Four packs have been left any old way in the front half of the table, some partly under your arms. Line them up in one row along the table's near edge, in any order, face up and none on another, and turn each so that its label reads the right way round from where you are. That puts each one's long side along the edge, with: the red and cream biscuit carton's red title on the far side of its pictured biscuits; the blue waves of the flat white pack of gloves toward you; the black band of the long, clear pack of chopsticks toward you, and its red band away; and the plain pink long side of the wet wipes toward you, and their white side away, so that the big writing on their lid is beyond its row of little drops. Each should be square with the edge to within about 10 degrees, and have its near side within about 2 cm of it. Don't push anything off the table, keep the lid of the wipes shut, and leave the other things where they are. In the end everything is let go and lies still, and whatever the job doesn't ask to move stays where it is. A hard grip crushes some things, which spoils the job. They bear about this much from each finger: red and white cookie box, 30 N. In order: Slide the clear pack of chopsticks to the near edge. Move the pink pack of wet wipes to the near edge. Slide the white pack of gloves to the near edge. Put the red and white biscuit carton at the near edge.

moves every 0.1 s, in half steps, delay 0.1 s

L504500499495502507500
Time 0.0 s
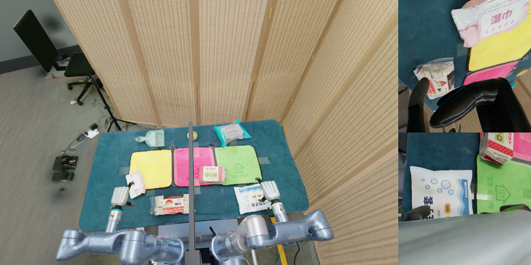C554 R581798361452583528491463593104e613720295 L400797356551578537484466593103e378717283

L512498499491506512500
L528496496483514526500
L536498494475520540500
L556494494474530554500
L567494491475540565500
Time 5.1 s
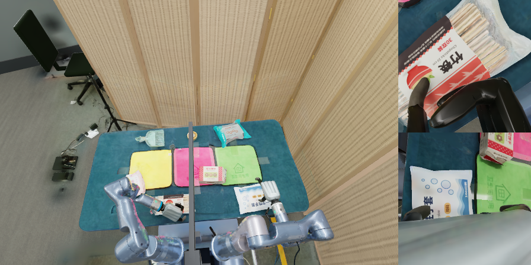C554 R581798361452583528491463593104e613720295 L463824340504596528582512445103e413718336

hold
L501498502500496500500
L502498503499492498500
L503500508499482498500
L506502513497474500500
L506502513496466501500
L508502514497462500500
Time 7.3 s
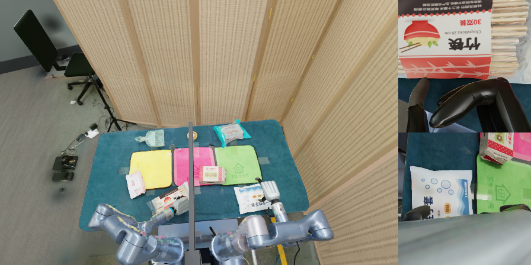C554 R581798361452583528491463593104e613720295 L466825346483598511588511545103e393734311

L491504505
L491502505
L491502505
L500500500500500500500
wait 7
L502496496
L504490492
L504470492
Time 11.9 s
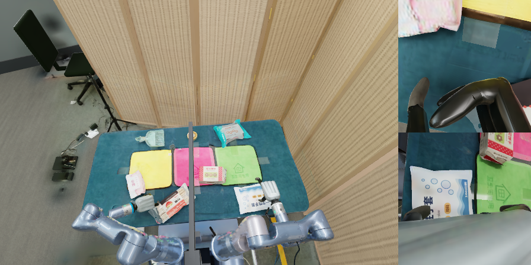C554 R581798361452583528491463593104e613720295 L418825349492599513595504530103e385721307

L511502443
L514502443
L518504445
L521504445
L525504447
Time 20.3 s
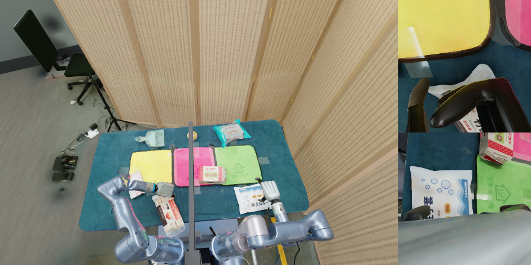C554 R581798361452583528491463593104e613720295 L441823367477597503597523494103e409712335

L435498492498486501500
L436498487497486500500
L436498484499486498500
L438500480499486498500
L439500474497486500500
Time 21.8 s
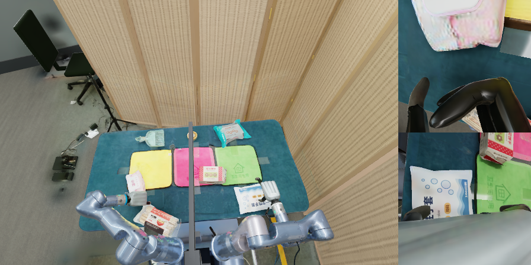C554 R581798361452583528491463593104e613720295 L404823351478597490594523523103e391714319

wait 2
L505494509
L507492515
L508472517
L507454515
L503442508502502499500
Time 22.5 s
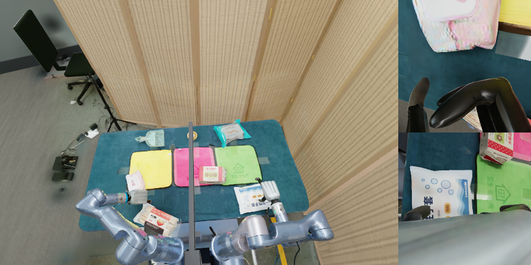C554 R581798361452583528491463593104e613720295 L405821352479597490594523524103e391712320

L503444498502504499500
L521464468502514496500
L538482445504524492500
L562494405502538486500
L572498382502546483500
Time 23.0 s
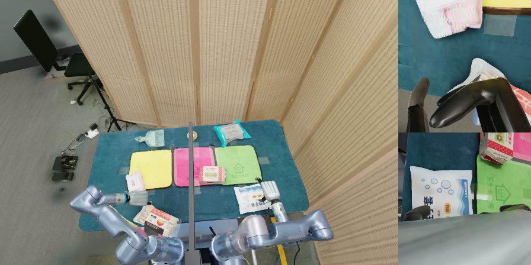C554 R581798361452583528491463593104e613720295 L410810346482598495598518511103e391702319

L581500367500550480500
L584500365498550481500
L579510377496546482500
L569522390496542485500
L547534424497530490500
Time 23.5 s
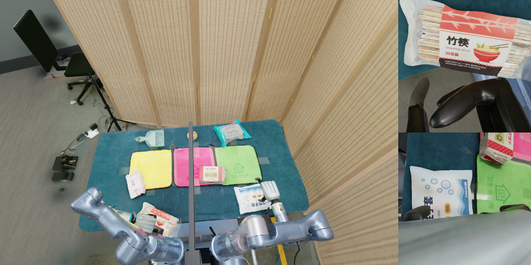C554 R581798361452583528491463593104e613720295 L430811315496600501595504470103e390706319

L532538450497518492500
L514534479500508497500
L507524492
L501512502
L501504502
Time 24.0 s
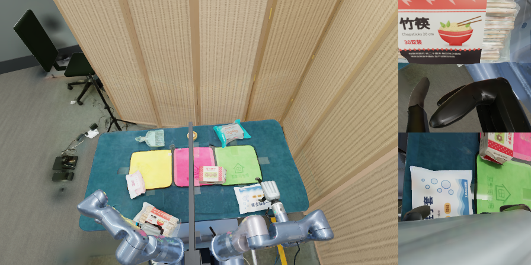C554 R581798361452583528491463593104e613720295 L435819306500600499591500459103e392715320

hold
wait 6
L501508502
L500516500501502504500
L502526499502502506500
L500534500502502506500
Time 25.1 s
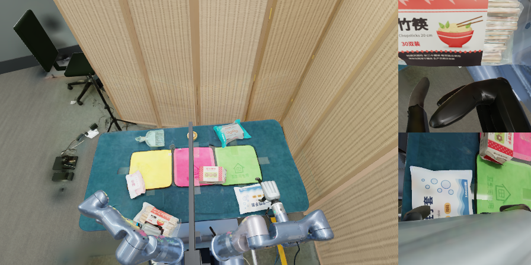C554 R581798361452583528491463593104e613720295 L435821306499600500591501459103e392717320

L501530504
L503522508
L507510512
L510502515500498500500
L513500520500492500500
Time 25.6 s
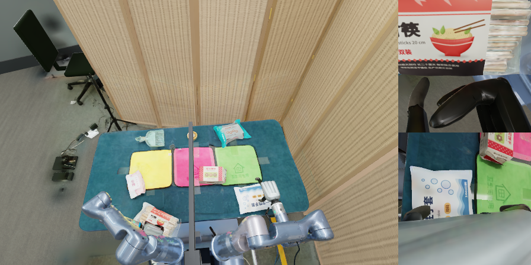C554 R581798361452583528491463593104e613720295 L436827308497600500591503458103e393721320

L517500522502486499500
L523500525502476499500
L525500529500468500500
L526498536499464498500
L524496540499464493500
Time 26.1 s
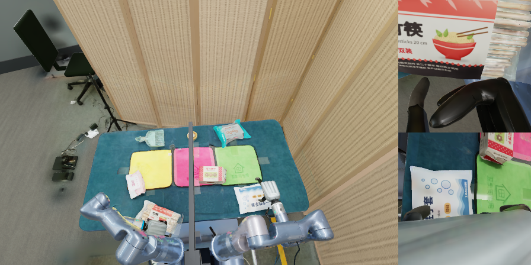C554 R581798361452583528491463593104e613720295 L441827314498600500597502476103e392720318

L520496538501466494500
L520496535499468496500
L514498530499474498500
L507500525500480500500
L503500513500488500500
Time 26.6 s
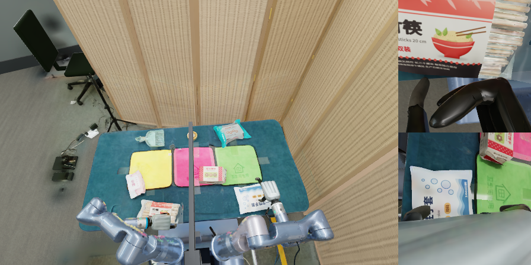C554 R581798361452583528491463593104e613720295 L446826322502600500600498502103e389721313

L501500507500494500500
hold
hold
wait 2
L501496494
L500490487
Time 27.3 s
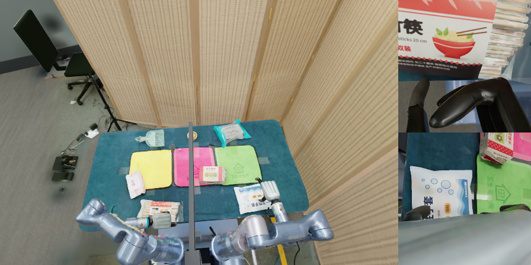C554 R581798361452583528491463593104e613720295 L447826324502600500600498506103e388722313

L500470484
L497454487
L475450510499496506500
L453454534502492509500
L418472567501484512500
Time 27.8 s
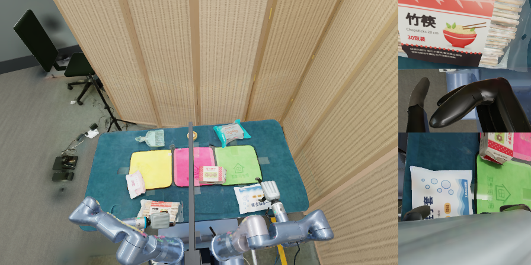C554 R581798361452583528491463593104e613720295 L444817323500600500600500509103e386713312

L396488587501480514500
L377498602504480518500
L378502604504480518500
L391506594501482517500
L405508583501484514500
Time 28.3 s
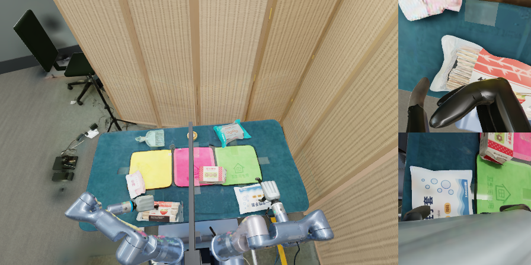C554 R581798361452583528491463593104e613720295 L416815346487599499595513527103e387705314

L441508554502490509500
L468508528501496504500
L492504509
hold
hold
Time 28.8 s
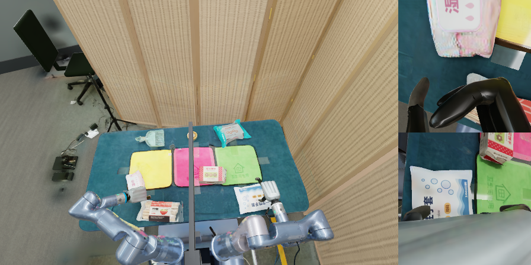C554 R581798361452583528491463593104e613720295 L405816356481598499592518534103e388708315

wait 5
L500508500
L497516500
L496528498
L496534498
L500528490
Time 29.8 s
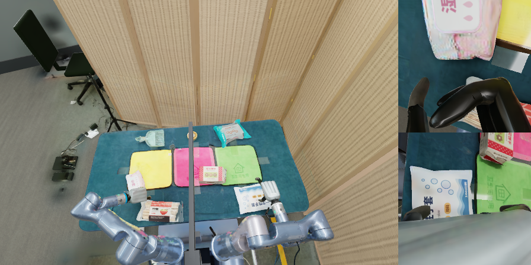C554 R581798361452583528491463593104e613720295 L404819356481598499593518533103e388711316

L500518487
L498508484
L498502484
L495500478
L491500476
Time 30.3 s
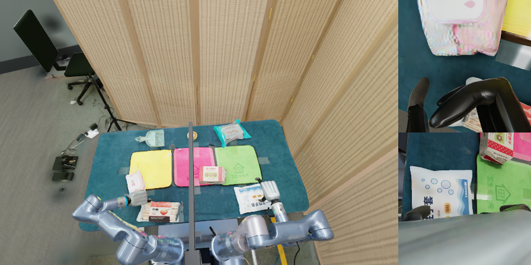C554 R581798361452583528491463593104e613720295 L404823353481598499593518533103e388715314

L490500475
L492502473
L495502481
L496502488
L497502492
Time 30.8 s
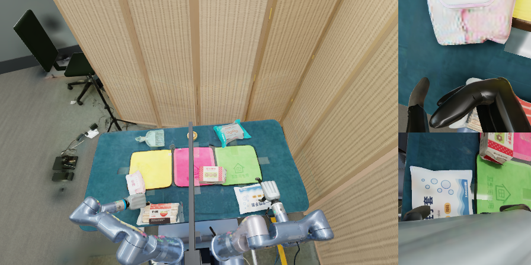C554 R581798361452583528491463593104e613720295 L403823349482598499593518533103e386714312

L496502495
L496502495
L496500495
L498500497
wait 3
L499496506
L499492511
L500470516
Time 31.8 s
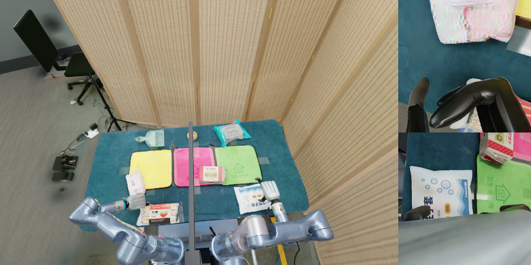C554 R581798361452583528491463593104e613720295 L402823348481598498593518533103e386713312

L499450518500498500500
L485444527500476497500
L474450535503458495500
L454468554505424491500
L439484568509400488500
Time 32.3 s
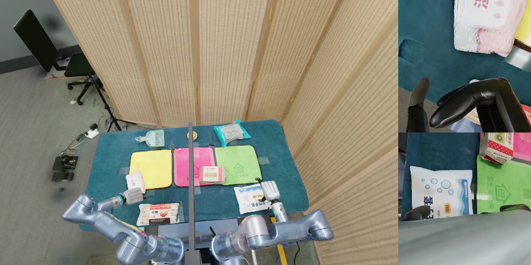C554 R581798361452583528491463593104e613720295 L399813354484599495583516553103e385704311

L429498574510384487500
L431502575513384487500
L461506544506422488500
L462516543509416488500
L449522555512402493500
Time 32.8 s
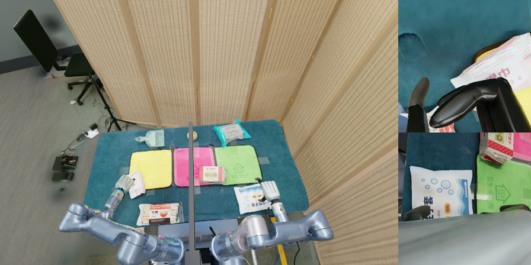C554 R581798361452583528491463593104e613720295 L383813369495600495520506598103e382706305

L460520552514412492500
L467520539509428493500
L488512520503464495500
L499500511502490499500
L499498506
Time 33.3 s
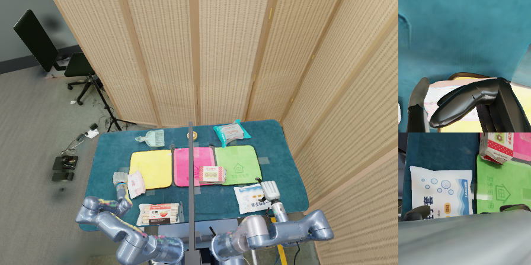C554 R581798361452583528491463593104e613720295 L376817377500600500469500595103e387716313

L501498504
L501496504
L501496504
L501498504
hold
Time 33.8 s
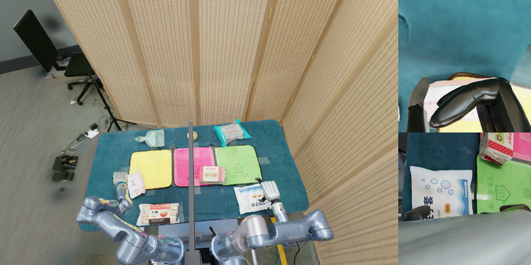C554 R581798361452583528491463593104e613720295 L376816377500600500469500595103e388716314

hold
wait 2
L500508500
L500516500
L503530500
L500540497
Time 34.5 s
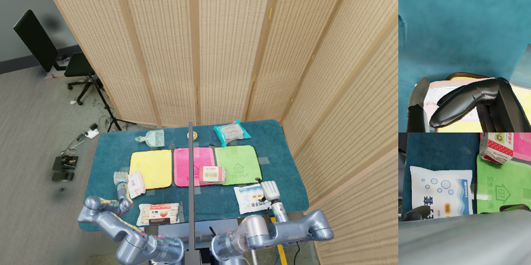C554 R581798361452583528491463593104e613720295 L376818378500600501469499595103e388718314

L506536498
L510528500
L517518502
L522510503499504498500
L524504511499516498500
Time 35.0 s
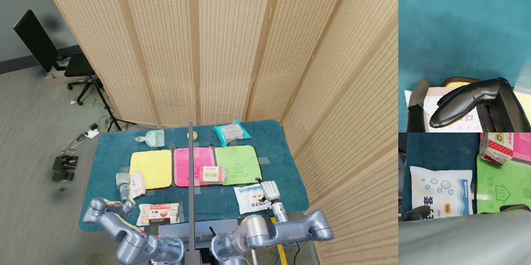C554 R581798361452583528491463593104e613720295 L377824379500600501469498595103e390724315

L526504517500526500500
L530504525498542501500
L532504528498552501500
L539502527497560502500
L541504523498562504500
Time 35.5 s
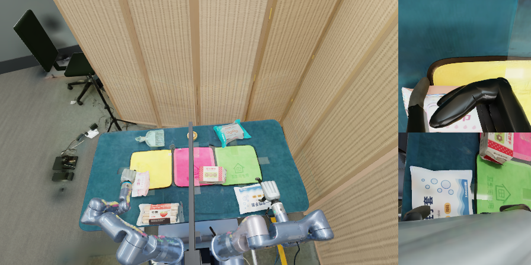C554 R581798361452583528491463593104e613720295 L386824386502600502500498600103e390723314

L545504518498564507500
L547506511498562507500
L549506507499556506500
L545504502499550506500
L534504498498536504500
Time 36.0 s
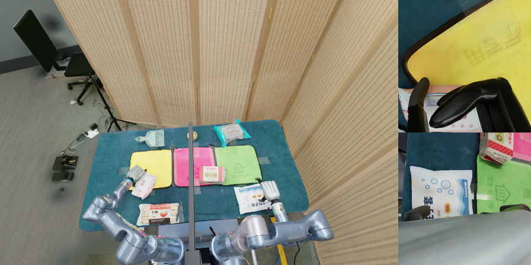C554 R581798361452583528491463593104e613720295 L397824391502600501547498588103e392725316

L526504497500526503500
L513504494500514500500
L506504495500506500500
L502502496
L500502497
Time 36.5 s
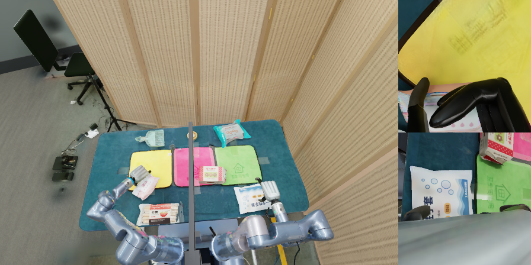C554 R581798361452583528491463593104e613720295 L402824391501600501560498580103e395727318

hold
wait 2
L494496502
L487492506
L485468510
L489450509
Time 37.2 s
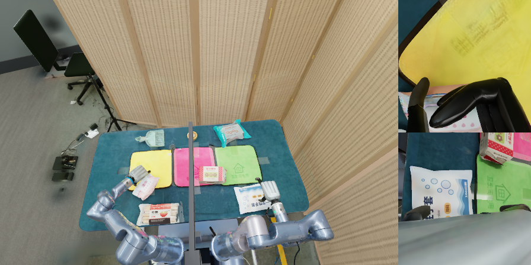C554 R581798361452583528491463593104e613720295 L401823391502600500560499580103e394725318

L497440502501484502500
L503442495501466502500
L512456496503444495500
L509484485498444494500
L522496480497438487500
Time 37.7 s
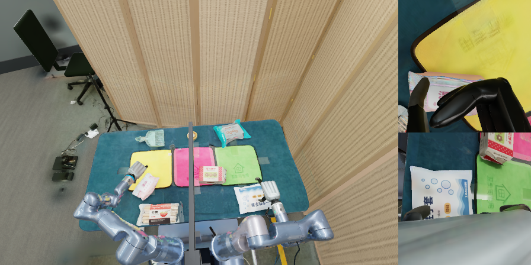C554 R581798361452583528491463593104e613720295 L400811392497600504544497590103e388711316

L513500477497446492500
L520500480501426494500e545526554
L514504476498438497500
L526508465498418497500
L526512462500392500500
